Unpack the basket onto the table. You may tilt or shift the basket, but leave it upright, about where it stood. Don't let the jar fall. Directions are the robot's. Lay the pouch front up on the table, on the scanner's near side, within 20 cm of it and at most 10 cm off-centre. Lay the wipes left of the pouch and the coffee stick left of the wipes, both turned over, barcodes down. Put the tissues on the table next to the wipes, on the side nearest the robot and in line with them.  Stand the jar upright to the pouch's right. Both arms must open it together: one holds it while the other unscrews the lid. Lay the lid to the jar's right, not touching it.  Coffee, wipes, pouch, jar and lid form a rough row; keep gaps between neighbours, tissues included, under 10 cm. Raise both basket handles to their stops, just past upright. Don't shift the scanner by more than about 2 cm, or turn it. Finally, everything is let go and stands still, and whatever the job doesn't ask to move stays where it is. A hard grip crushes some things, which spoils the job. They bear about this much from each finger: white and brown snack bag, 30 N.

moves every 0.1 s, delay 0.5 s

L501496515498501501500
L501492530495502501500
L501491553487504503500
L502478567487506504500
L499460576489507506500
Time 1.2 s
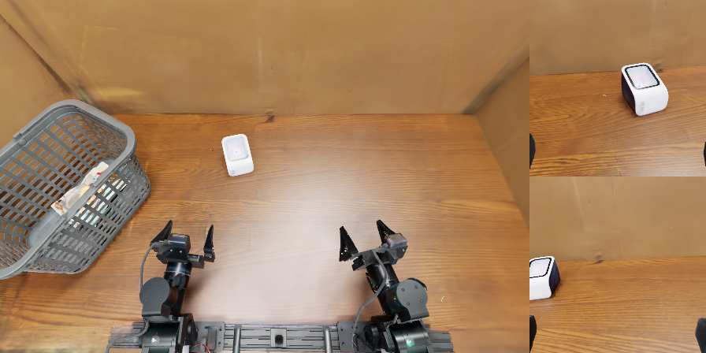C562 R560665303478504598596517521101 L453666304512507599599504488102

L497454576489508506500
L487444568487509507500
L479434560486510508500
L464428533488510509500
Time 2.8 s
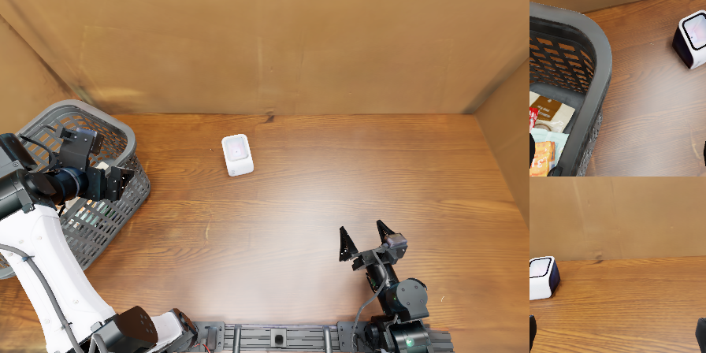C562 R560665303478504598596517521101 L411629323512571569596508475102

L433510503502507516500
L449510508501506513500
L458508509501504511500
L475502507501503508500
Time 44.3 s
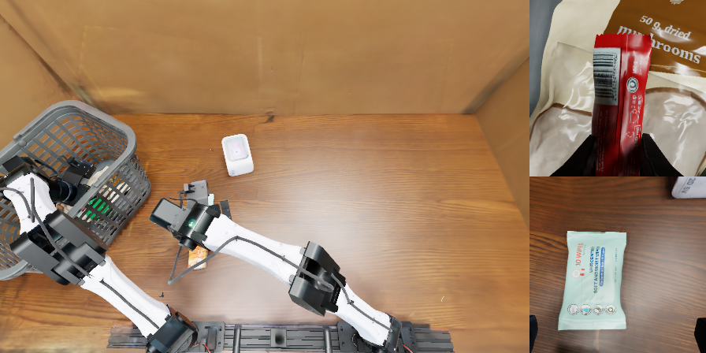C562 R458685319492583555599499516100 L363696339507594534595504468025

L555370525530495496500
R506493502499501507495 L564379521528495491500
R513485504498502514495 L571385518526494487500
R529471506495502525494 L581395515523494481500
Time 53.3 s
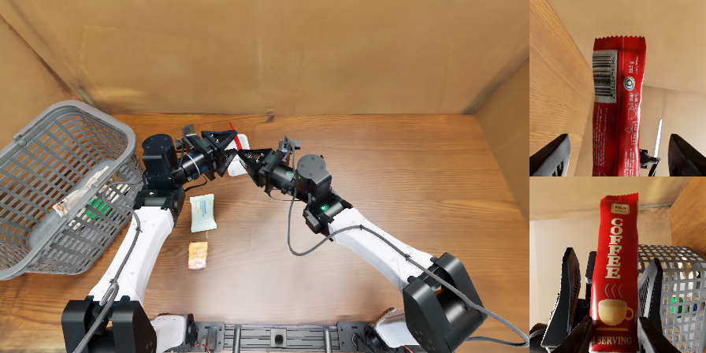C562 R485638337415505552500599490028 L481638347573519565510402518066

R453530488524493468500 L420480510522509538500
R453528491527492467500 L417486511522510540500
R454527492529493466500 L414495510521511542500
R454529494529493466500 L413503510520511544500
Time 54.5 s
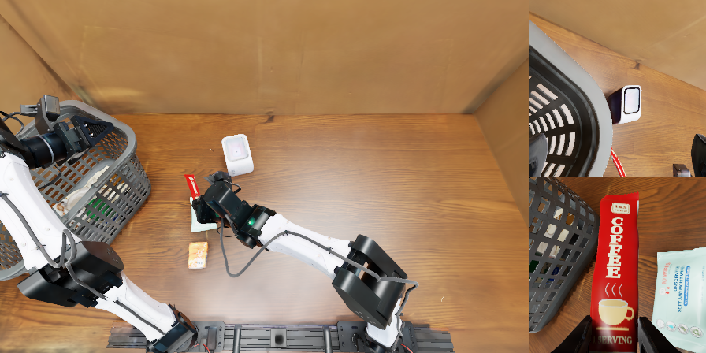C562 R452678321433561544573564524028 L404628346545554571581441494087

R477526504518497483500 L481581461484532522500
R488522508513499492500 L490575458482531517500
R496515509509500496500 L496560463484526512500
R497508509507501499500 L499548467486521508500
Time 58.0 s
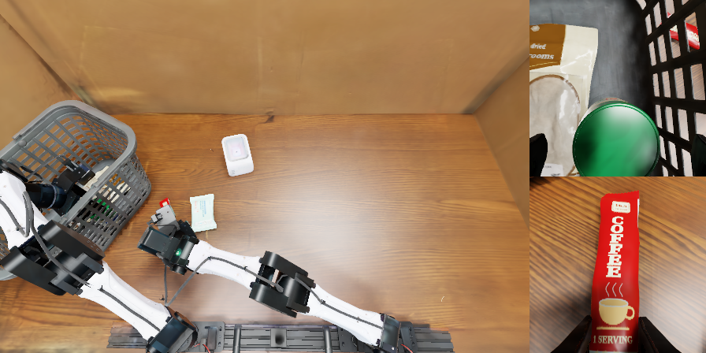C562 R428711316466572561587499549033 L380677326534589529580489441087

R497466501 L507519501504502497500
R494451501501500504500 L507515501503501498500
R501438498502500505500 L505511501503501499500
R507426495502500507500 L505508501503501499500
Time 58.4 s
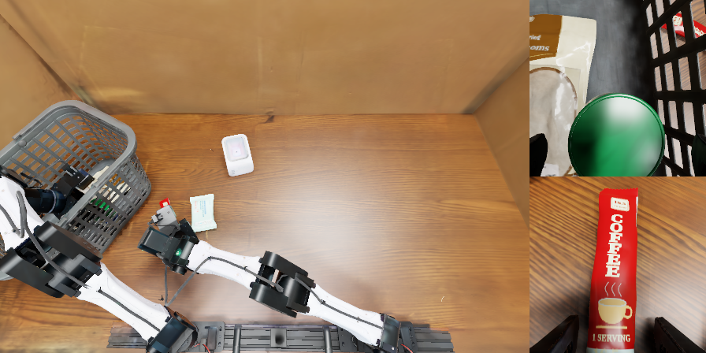C562 R429711316467573561587498549048 L378681324536588530579488440087

R512424493502500508500 L505503501503501499500
R513428492502500508500 L505500501503501499500
R508450494502500506500 L505498501503500499500
R504472496501500504500 L504498501503500499500
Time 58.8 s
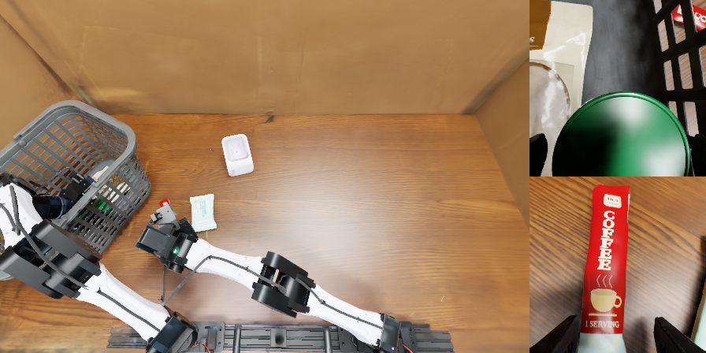C562 R431708315471575559587494549048 L379689324538587531578487439087

R503486498 L504497501503500499500
R502488499 L504496501503500499500
R500483499501501503500 L503495501
R499481499501501504500 L502494501
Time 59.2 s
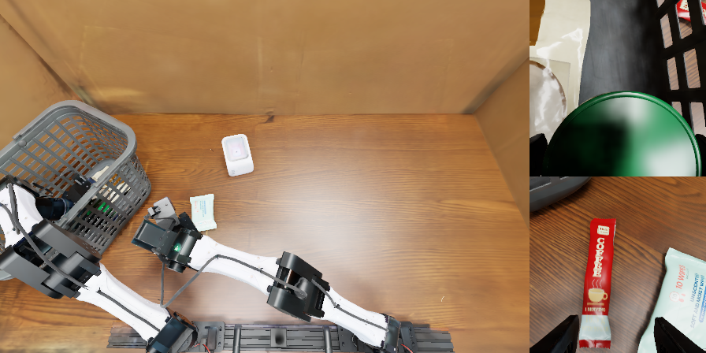C562 R434693314469574560587496549048 L379691323538587531578487439087

R499482500501501504500 L500493501
R499482500501501504500 L500493501
R499487500 L499495500
R499495500 L499498500
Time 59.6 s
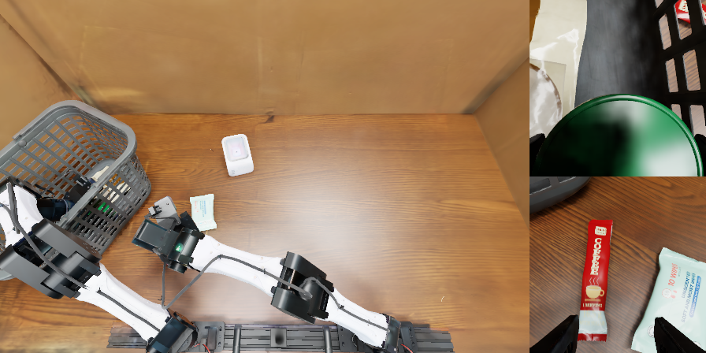C562 R436690313469574560587496549048 L380692323540586531578486439087

hold
R499503500
R499503500
R499502500
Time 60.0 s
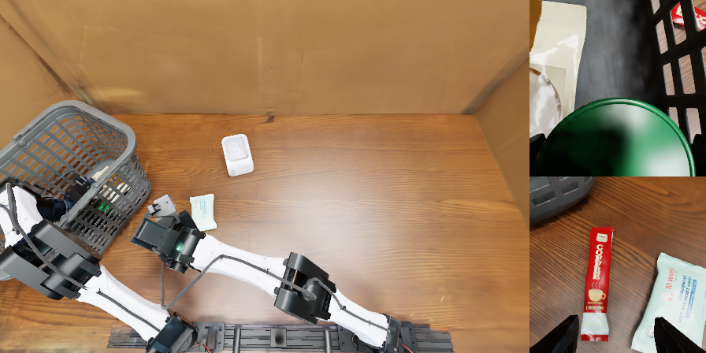C562 R436686313467572561587498549048 L380691324540586533578488439087

R499503500
R500502500
R500502500
R499502500
R500502500
R500502500
R500502500 L500500500500500500494
R500502500 L500500500500500500494
R500502500 L500500500500500500488
R500502500 L500500500500500500488
R500502500 L500500500500500500488
R500502500 L500500500500500500488
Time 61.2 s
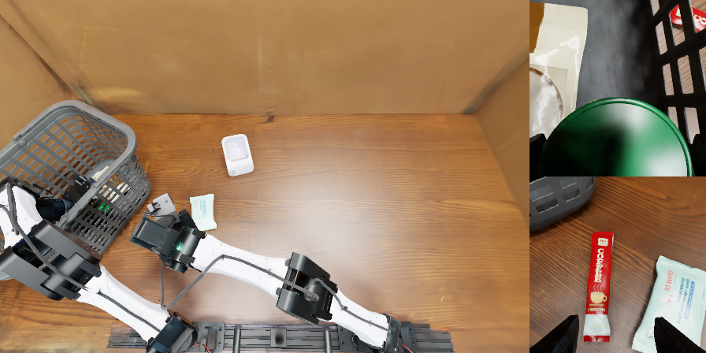C562 R436685313467572561587499549048 L380690324539586533578488439086

R500502500 L500500500500500500488
R500502500 L500500500500500500488
R500502500 L500500500500500500494
R500502500 L500500500500500500494
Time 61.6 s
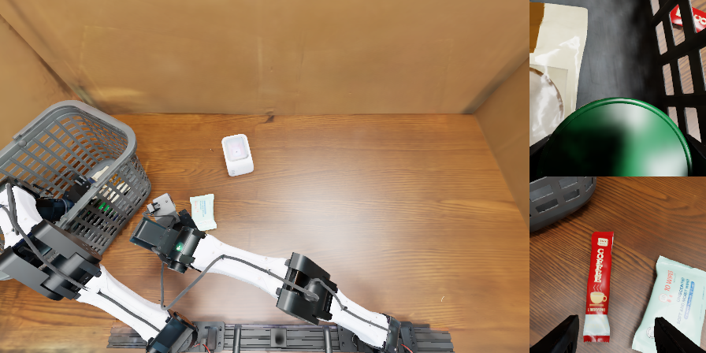C562 R436685313467572561587499548048 L380690324539586533578488439071

R500502500 L500500500500500500494
R500502500 L500500500500500500504
R500502500
R500502500
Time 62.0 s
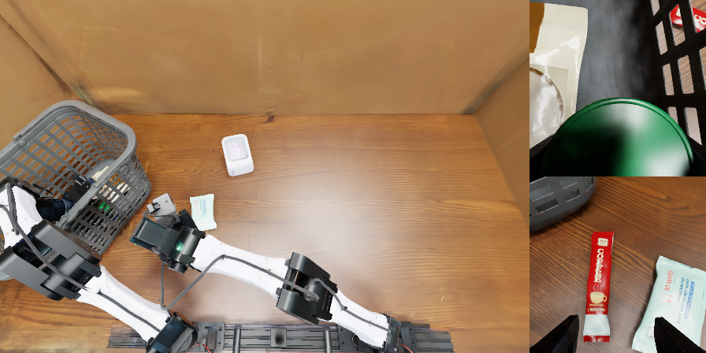C562 R436685313467572561587499548048 L380690324539586533578488439069

R500502500
R500502500
hold
R500502500
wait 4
R500502500
R516501501497504500540 L500490500
R532499503494508500540 L500480500
R559493506490516502525 L500454506503499503500
R575473511488522507507 L499432513507499505500
R585458517487527511500 L504418523512497509500
R586458518487529513500 L508411531517495511500
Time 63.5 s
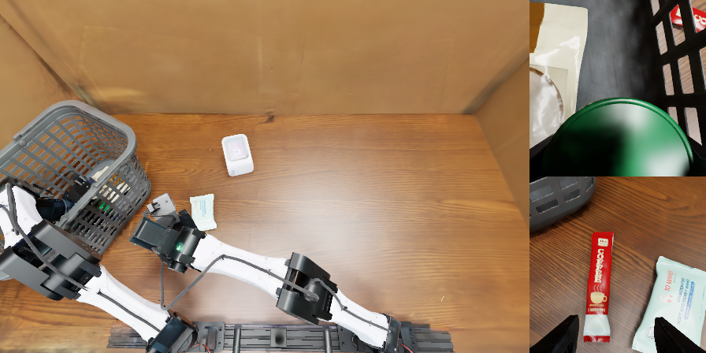C562 R436685313467572561588499548059 L380690324539586533578488439069

R586468513486529512500 L521411535519494510500
R586479508485528510500 L530408537520493508500
R585483507484528509500 L539410535520493507500
R585482507484528510500 L543413535519493506500
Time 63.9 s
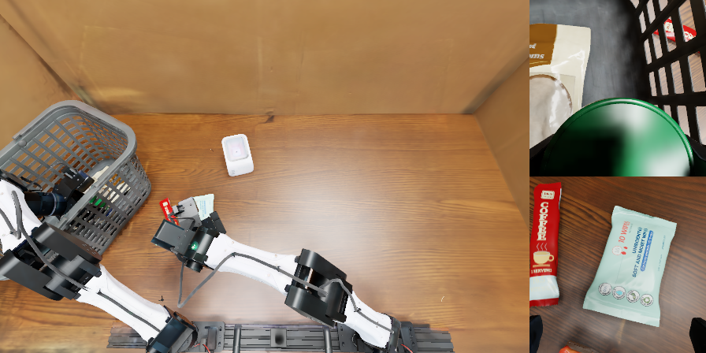C562 R454691313480580556593498536093 L379677324537586535579491439069

R584481506485528510500 L556422530516494504500
R584481505485527510500 L564431526514495503500
R582483504485526510500 L575449517508496501500
R581485503485526509500 L581466508503496499500
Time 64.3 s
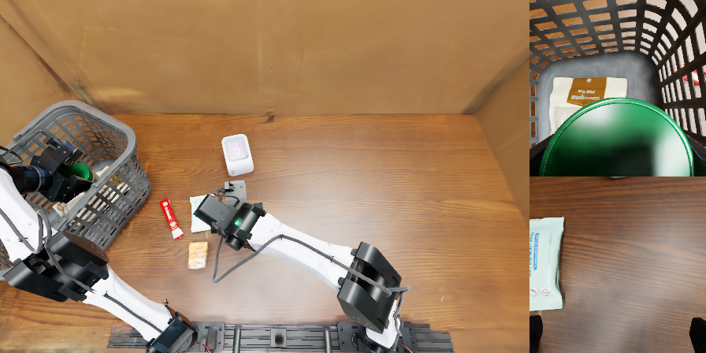C562 R484684318492586550600506506093 L383651334523582552581514442069

R581486502485525509500 L584489501496496496500
R579486502486524509500 L582504498493496495500
R578484503487524509500 L579517496490496494500
R576481505489523509500 L576522494490496495500
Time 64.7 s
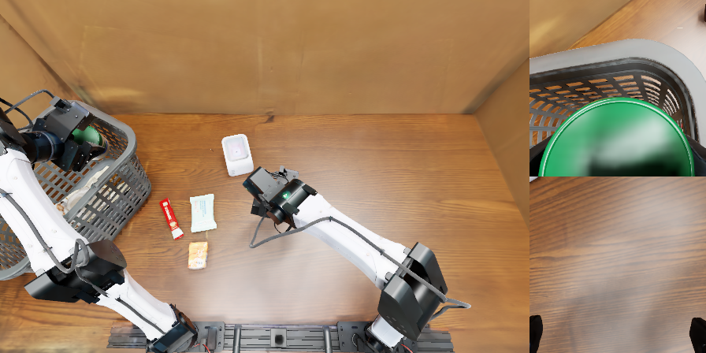C562 R513680322502593536596508473093 L401627345516573566579531447069

R568479510492520509500 L575527492489496495500
R563484510491517508500 L574529491490496495500
R548491507492512507500 L572533491490496495500
R537493506494509506500 L571535492490496495500
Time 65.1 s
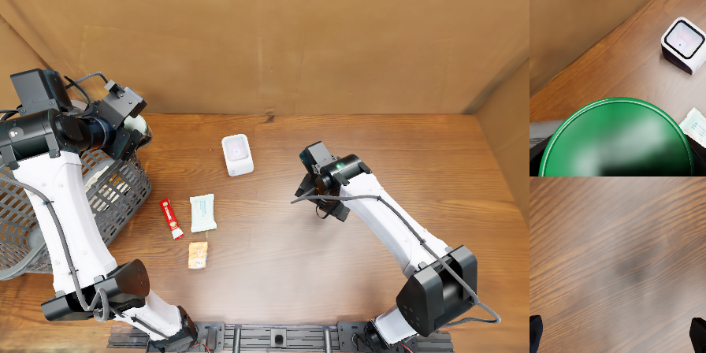C562 R544679323507598516582503443093 L432622345520573565577529443069

R518493504498504505500 L569538492490496496500
R506493503500501504500 L569540493491496496500
R499494500501499504500 L569543494491496496500
R498494500501499503500 L569548496490496496500
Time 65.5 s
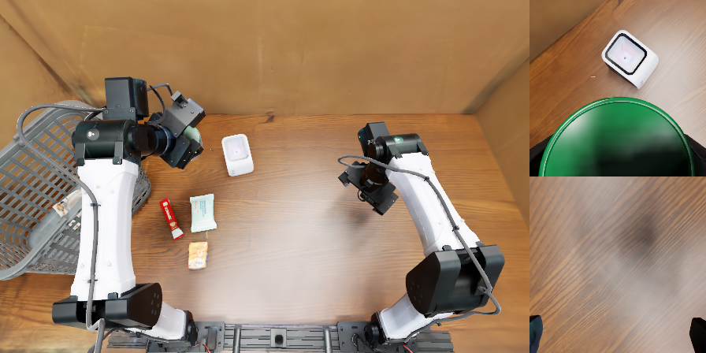C562 R569674325505600503563499422093 L460631343527579555575518436069

R499495499500499503500 L568555498489496497500
R499494499 L568563498488496498500
R500495500 L567565498488496499500
R500497501 L566564497489496499500
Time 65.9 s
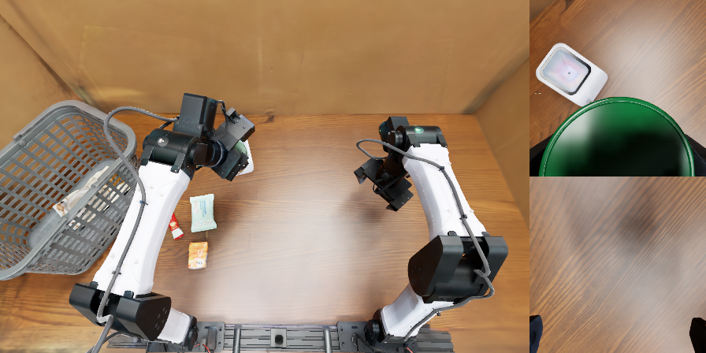C562 R577674326503600498558497418093 L486643339533582547573509432069

L563564498490497500500
L561565498491497500500
L551560499493497500500
L543551501495496500500
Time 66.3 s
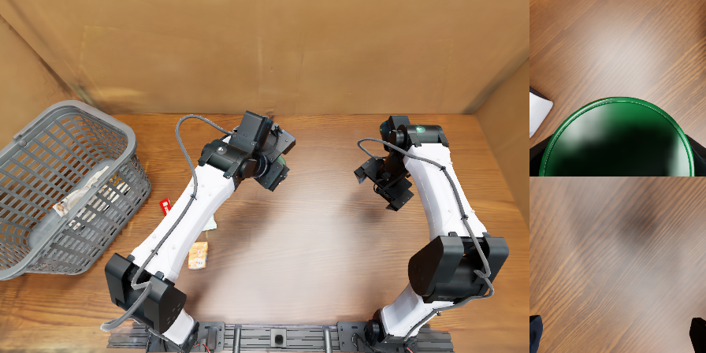C562 R576673326501600498559498419093 L510657338539583539571500429069

L526540503498496500500
L515534505500496500500
L506529504501496501500
L500532498499497503500
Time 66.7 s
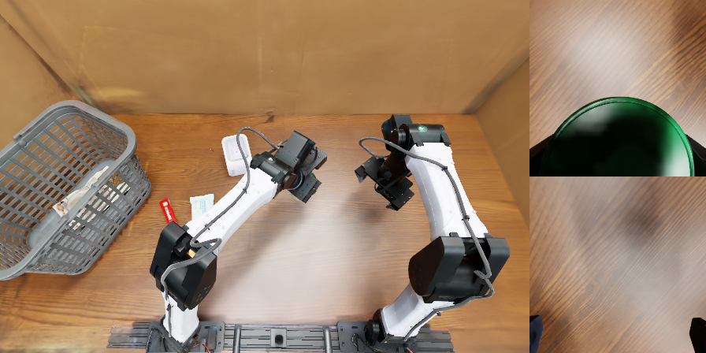C562 R576672326500600499559499419093 L532677336541586530569492428069

L498532496497497504500
L499528496497498504500
L500522498498498503500
L500518498499498503500
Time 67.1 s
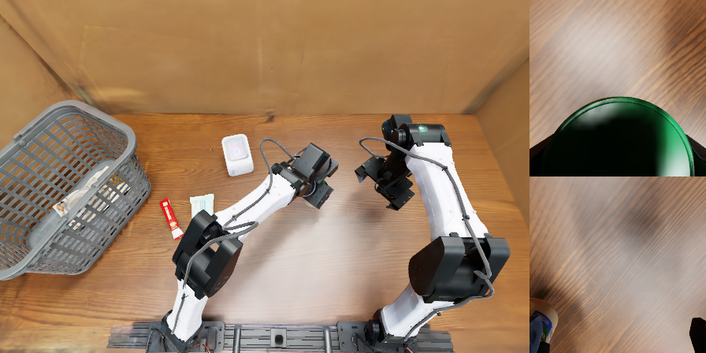C562 R576672326500600499559499419093 L541688337544585529569488429069

L500517498499498503500
L499517498498498503500
L500516498499498503500
L500516498499498503500
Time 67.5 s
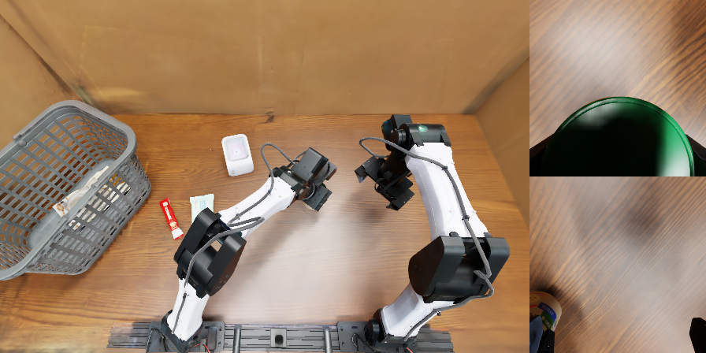C562 R576672326500600499559499419093 L540692337543585529570488429069

L500515498499498503500
L500510498499499502500
L500504499
hold
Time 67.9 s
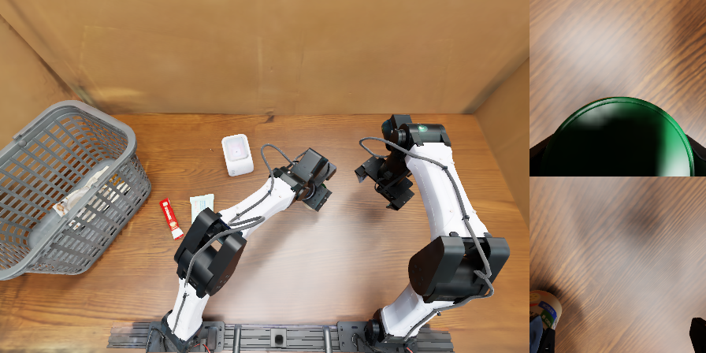C562 R576672326500600499559499419094 L540693337544585529570488429069

hold
hold
hold
hold
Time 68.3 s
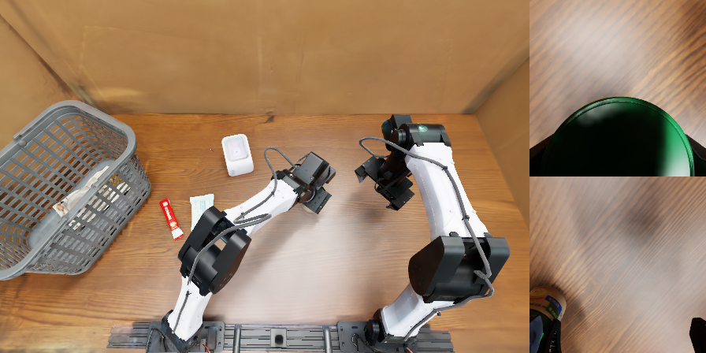C562 R576672326500600499559499419094 L540697336541587528571489431069

hold
L501498500
L501498500
L501498500
L500498500
L500498501500500500528
L500498501500500500528
L500498501500500500516
L500498501
L500498501
L500498501
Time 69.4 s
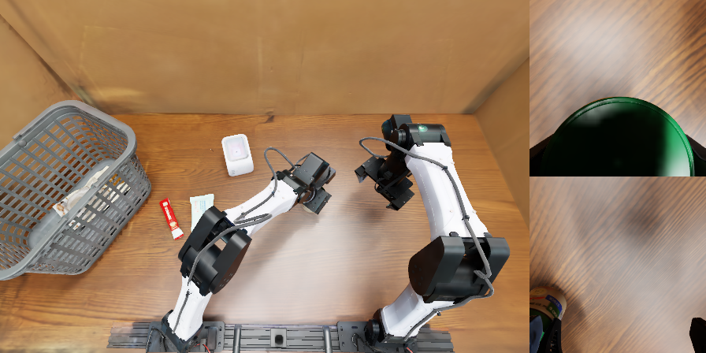C562 R576672326500600499559499419094 L540697336541587528571489431075

L500499501506499497500
L499500500511499493500
L495505495518499489500
L491504491523498487500
R486504503500503500500 L490504490525498485500
R471507507500506500500 L488508489525497486500
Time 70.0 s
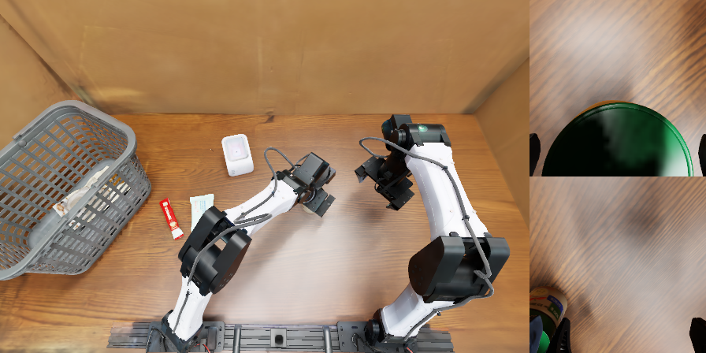C562 R576672326500600499559499419094 L540697336541587528571489431096

R447513512500511500500 L488513491523497485500
R429517516501514500500 L489517492522498486500
R427517518501517500500 L490529493518498488500
R432516516501520500500 L490541491514499491500
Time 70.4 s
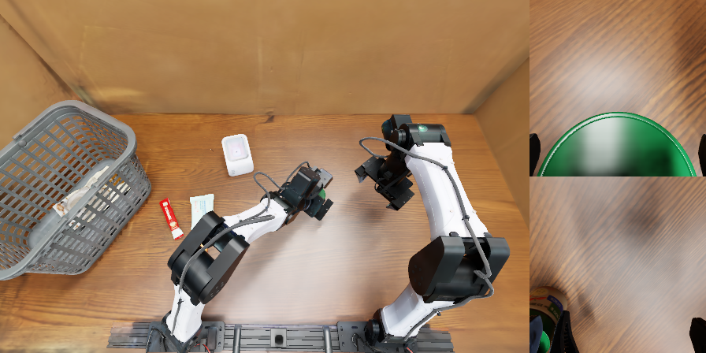C562 R576672326500600498559499419094 L542697338556566549570493429096

R448512514501519500500 L492538492510499494500
R459509511501516500500 L494531493507500496500
R476504507502511500500 L495522494
R488502502501507500500 L496516496
